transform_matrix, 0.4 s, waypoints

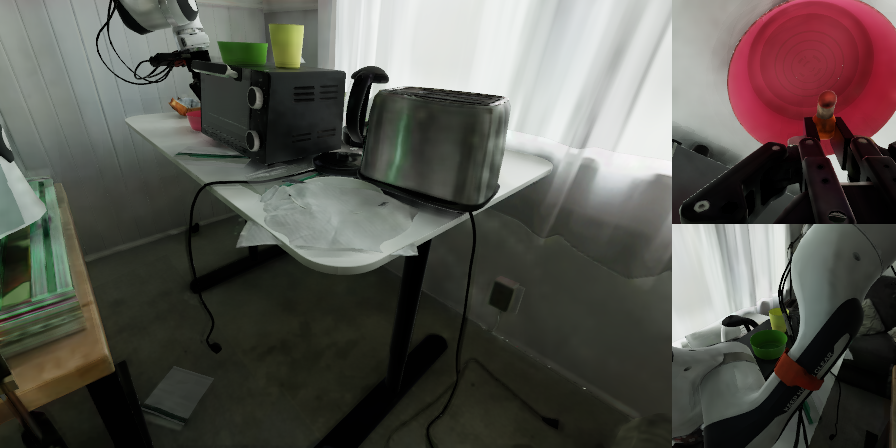R 512 434 63, 13 -18 -98, 79 61 -1, 16. Camera 114 -646 258, 57 66 -48, 77 -64 3
matrix: -0.593 0.795 0.128 0.512 0.775 0.607 -0.179 0.434 -0.220 -0.007 -0.976 0.063; gripper: 0.016

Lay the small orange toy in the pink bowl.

matrix: -0.550 0.830 0.094 0.496 0.817 0.558 -0.147 0.442 -0.174 -0.004 -0.985 0.041; gripper: 0.000
